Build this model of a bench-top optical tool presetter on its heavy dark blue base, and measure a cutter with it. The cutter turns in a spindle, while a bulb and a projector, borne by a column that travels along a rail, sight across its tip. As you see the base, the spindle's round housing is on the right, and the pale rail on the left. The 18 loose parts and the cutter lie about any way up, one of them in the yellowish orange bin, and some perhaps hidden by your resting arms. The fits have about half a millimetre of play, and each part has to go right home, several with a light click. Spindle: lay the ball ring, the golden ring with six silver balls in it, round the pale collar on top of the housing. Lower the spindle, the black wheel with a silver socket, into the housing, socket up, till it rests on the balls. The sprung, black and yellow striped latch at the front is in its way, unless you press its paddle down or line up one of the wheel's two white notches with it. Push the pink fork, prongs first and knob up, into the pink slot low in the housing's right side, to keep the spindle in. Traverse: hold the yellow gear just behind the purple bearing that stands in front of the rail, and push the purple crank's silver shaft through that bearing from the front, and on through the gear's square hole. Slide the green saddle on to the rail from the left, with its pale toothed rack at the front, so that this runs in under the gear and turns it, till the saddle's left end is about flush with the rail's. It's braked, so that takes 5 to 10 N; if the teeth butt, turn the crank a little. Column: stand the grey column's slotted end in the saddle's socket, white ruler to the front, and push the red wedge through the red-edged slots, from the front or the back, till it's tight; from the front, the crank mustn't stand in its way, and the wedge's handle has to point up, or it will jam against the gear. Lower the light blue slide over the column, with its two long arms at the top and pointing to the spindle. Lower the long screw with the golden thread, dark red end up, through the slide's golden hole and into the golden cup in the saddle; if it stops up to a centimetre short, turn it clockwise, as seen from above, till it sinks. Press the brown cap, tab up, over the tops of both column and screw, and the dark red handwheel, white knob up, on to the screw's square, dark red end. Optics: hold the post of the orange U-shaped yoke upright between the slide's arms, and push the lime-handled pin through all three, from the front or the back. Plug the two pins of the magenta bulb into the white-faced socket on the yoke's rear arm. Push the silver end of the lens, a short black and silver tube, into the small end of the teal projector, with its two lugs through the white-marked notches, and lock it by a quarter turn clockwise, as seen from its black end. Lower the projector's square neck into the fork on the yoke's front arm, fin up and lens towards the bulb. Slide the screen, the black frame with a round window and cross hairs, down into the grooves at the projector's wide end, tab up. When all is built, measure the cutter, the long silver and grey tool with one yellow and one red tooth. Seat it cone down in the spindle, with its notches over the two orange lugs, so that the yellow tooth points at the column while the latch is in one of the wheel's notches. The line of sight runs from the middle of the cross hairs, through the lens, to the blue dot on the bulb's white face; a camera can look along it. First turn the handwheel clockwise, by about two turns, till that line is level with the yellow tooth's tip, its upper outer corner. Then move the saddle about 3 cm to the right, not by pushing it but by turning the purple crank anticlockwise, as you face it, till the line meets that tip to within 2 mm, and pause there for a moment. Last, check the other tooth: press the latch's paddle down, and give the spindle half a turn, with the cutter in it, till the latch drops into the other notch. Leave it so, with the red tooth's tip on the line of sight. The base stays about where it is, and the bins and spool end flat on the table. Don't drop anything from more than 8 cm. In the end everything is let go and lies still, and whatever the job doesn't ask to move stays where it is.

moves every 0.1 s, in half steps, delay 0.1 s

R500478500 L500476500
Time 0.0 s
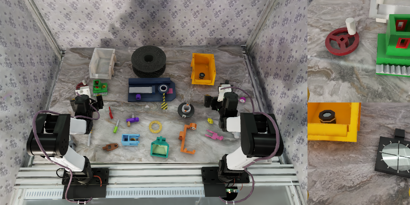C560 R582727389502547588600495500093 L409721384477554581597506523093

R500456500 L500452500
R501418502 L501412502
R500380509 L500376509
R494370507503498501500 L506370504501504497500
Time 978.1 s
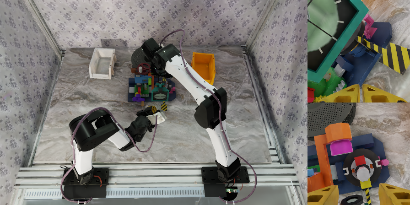C560 R511695398507587549599500486036 L496718369535533588556568452000

R501512497
R501510497
R500508500
hold
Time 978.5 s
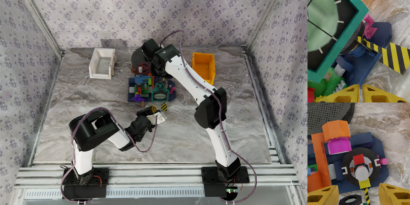C560 R511696398508587549599499486036 L496718369535533588556568452000

hold
R504510509497504499500
R508518514497508499500
R509518516498508501500
R510526517497508499500
R506532519497508499500
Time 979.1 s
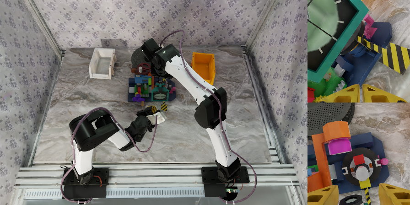C560 R511696398508587549599500485036 L496718369535533588556568452000

R506534517497506499500
R506540519495506498495
R509546520495506498495
R510544517495506498500
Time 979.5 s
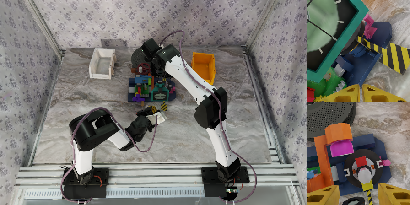C560 R511696399507586550599501484032 L496718369535533588556568452000

R511546519494506496500
R511544519494506496500
R510540517495504498500
R510538517495504498500
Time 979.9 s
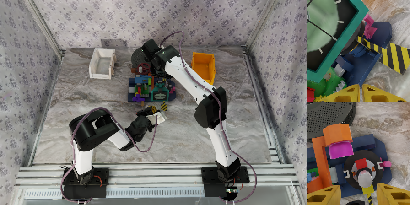C560 R511698400508586550599501484032 L496718369535533588556568452000

R511538515494504496500
R510532513494504496500
R509532511494504496500
R509532511494504496500
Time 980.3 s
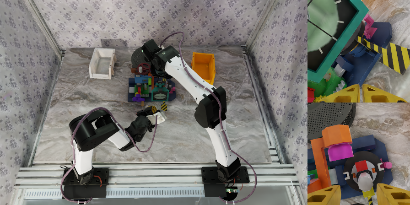C560 R511700400508587549599500483032 L496718369535533588556568452000

R507528510495504498500
R505518506
R502504504
R498496501
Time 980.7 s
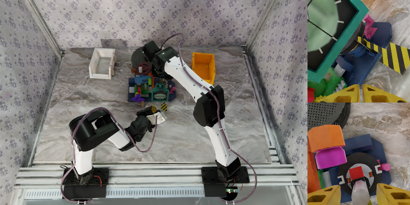C560 R513703401510588547598498482032 L496718369535533588556568452000

R496496500
R496496500
R497496499
R496496500
R496496500
R497496499
R497496499
R497496499
R498496501500498500495
R498496501500498500495
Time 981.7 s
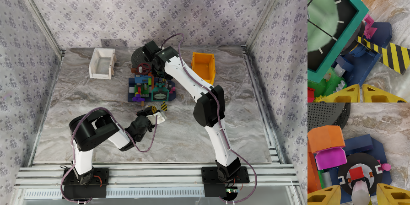C560 R512703401510588547598499482030 L496718369535533588556568452000

R500500500500500500492
R501504497497500499492
R501506497497500499494
R501506497
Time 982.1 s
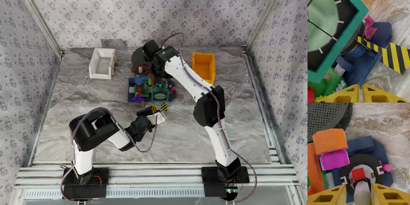C560 R512702402509587548598500482020 L496718369535533588556568452000

R501506497
R503506497
R501506497
R503506497499500498495
R503506497499500498495
R503504497499500498492
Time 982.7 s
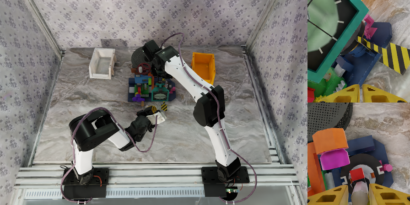C560 R512702402509587548598500482016 L496718369535533588556568452000

R501504497499500498493
R503504497499500498495
R504504498499500498495
R504504498499500498506
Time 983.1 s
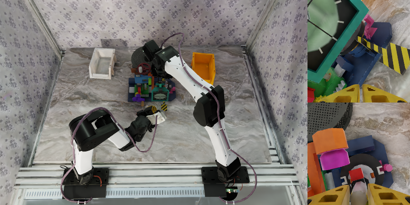C560 R512702402509587548598500482015 L496718369535533588556568452000

R501504497
R501504497
R501504497
hold
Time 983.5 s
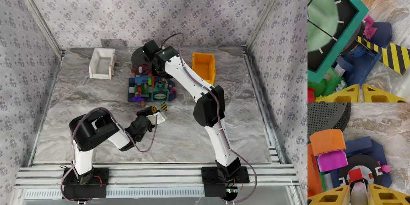C560 R513702402510587548598499481015 L496718369535533588556568452000

R498502496
R497502497
R497502497
R498502496
R497508497
R494514496496498500500
R495512498496494500500
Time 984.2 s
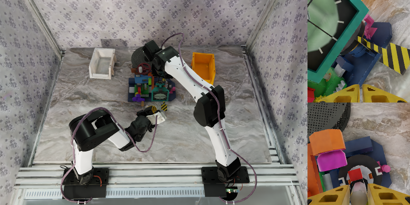C560 R513702402510587548598499481015 L496718369535533588556568452000

R498512501496492500500
R497512499497478499500
R495512498497466499500
R493512499496456500500
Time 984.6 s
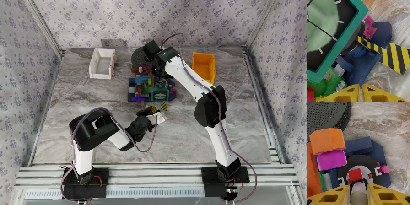C560 R513702401508587549599499486015 L496718369535533588556568452000

R490510502496450500500
R490510502496446500500
R492510501497444499500
R491512500497444499500
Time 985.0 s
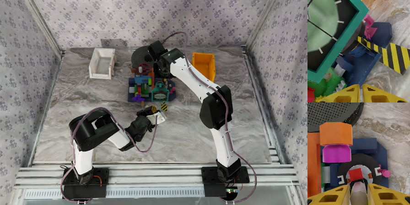C560 R513703402497587549600499508015 L496718369535533588556568452000

R491514500497444499500
R491516500497444497500
R490516498497444497500
R492518497497446497500
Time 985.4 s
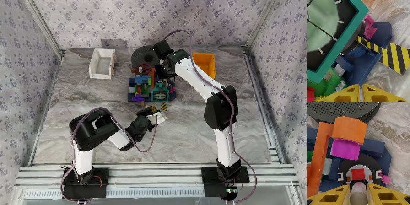C560 R513703403484587546594499534014 L496718369535533588556568452000

R494520496495446498500
R495522494495444498500
R495524494494444496500
R496524491496444495500
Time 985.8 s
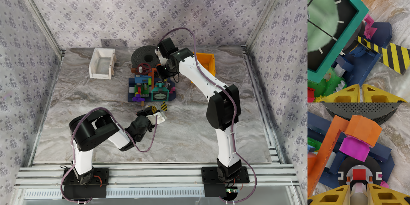C560 R512703404473587541584500555014 L496718369535533588556568452000

R496524491496444495500
R497524493496444495500
R497524493496444495500
R497524493496444495500
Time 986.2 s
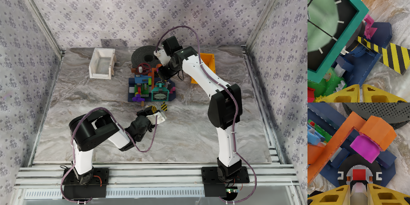C560 R512703405465587535571500571014 L496718369535533588556568452000

R499524492493446494500
R499524492493446494500
R500522491495444494500
R500524491495452494500
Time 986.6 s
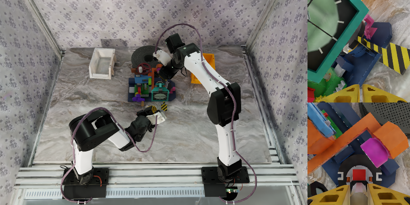C560 R511703406458587526553500585014 L496718369535533588556568452000

R500524491495460494500
R502522490495466494500
R503522492495468494500
R503522492496470495500
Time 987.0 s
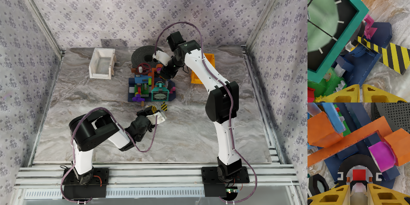C560 R510703406454587519537500593014 L496718369535533588556568452000

R504522494496472495500
R504522494496472495500
R502520495496472495500
R502520495496472495500
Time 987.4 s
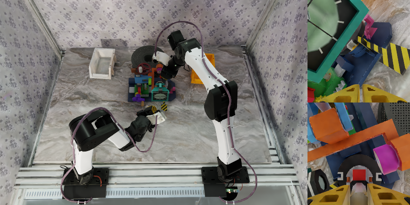C560 R510703406453587514528500596014 L496718369535533588556568452000

R504520494496472495500
R505520496496478495500
R505520496496484495500
R503520497496490495500
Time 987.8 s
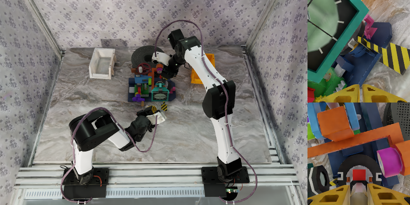C560 R510703406452587510520500598014 L496718369535533588556568452000

R503520497496492495500
R503520497496494495500
R503520497496494495500
R503520497496494495500
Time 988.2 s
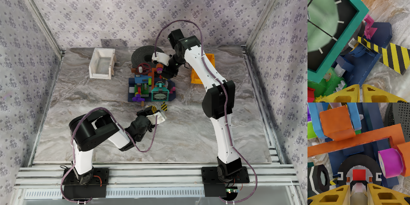C560 R510703406451587509518500598014 L496718369535533588556568452000

R503520497496496495500
R503520497496498495500
R504520498496500495500
R504520498496500495500
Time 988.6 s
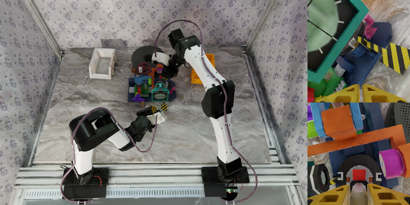C560 R509703406451587509517500599014 L496718369535533588556568452000

R504520498496500495500
R504520498494500496500
R504520498494500496500
R503520497496500495500
R503520497496500495500
R505520498496500495500
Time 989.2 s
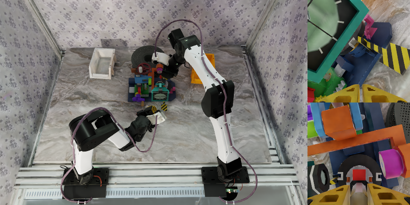C560 R509703406451587508516500599014 L496718369535533588556568452000

R504520500497496499500
R504520500496494502500
R503520501498490505500
R503520501497486508500
R500520500498484510500
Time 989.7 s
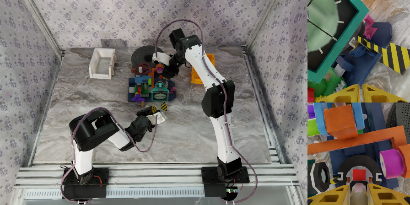C560 R509703406449586506512500599014 L496718369535533588556568452000

R500520500499484512500
R500520500498484514500
R500520500499482516500
R500520500499484516500
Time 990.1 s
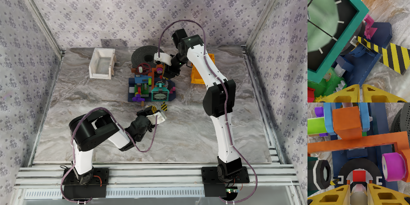C560 R509703406442581502504500600014 L496718369535533588556568452000

R500520500499484516500
R500520500499488516500
R500520500498490514500
R502520499497492512500
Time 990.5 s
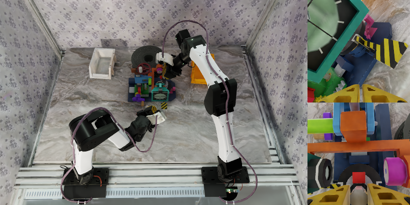C560 R508703406433575497496500600014 L496718369535533588556568452000

R502520499496492511500
R500520500495492509500
R502520499495492509500
R502520499497494503500
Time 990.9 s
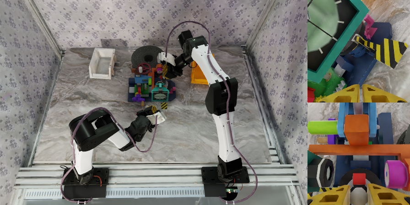C560 R507703406428569494492500600014 L496718369535533588556568452000

R502520499
R504520498
R504520500
R504520500
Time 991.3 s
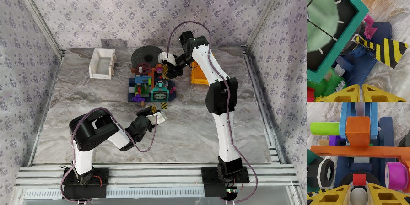C560 R507703406427568493490500600014 L496718369535533588556568452000

R504520500498500495500
R504520500498502495500
R504520500498502495500
R504520500498502495500
R507520501498502495500
R507520501498502495500
R505520502498502495500
R504520500498502495500
R504520500498502495500
R504520500498502495500
R503512501498500496490
R498504501500500500490
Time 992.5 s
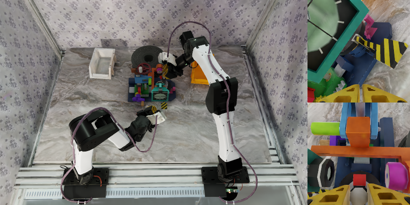C560 R507703406426567493490500600014 L496718369535533588556568452000

R498504501500500500514
R498504501500500500511
R501504502500500500508
R498482501
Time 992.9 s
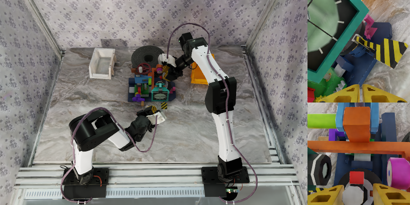C560 R508709406428569490490504599025 L496718369535533588556568452000

R496464502507502506500
R496464500507500506500
R498456501506502508500
R503448501505502511500
R508442499507502515500
R514434498506502517500
R525428497506504517500
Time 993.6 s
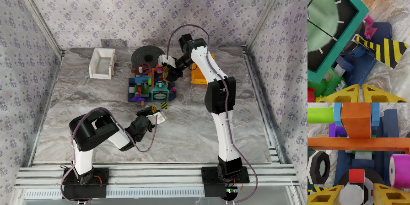C560 R508707406427567491490503599025 L496718369535533588556568452000

R531432497504506518500
R539438493501508517506
R544444491501510517506
R545446493503514516510
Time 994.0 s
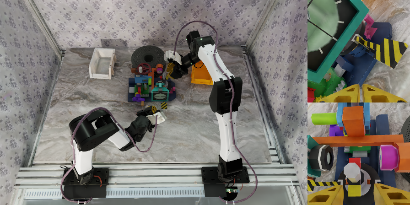C560 R515702407423563494495503600030 L496718369535533588556568452000

R542448496507516516507
R530450504511516515500
R522452510512516512508
R515456513511516510508
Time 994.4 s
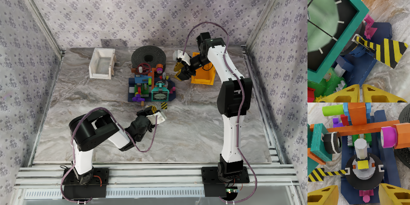C560 R522699405421561500503504600040 L496718369535533588556568452000

R515462513509514509500
R515464513508514507500
R512464512508512507500
R511466510508512507507
